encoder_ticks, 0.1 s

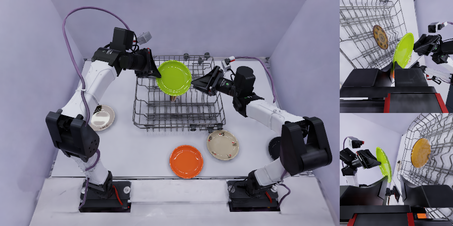R joints 14 90 53 26 -41 60, 385 -70 241, 57 81 -15, 23 -33 -92, 40. L joints -17 101 103 -47 30 -21, 399 87 280, 44 -66 -61, -31 -75 58, 5. Camera -117 47 858, 50 -1 -86, -1 -100 1
2202,3073,2649,2347,1586,2735,40,1856,3200,3221,1518,2387,1810,5

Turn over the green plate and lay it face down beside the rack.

2137,2970,2594,2349,1527,2562,40,1845,3182,3189,1578,2388,1900,0
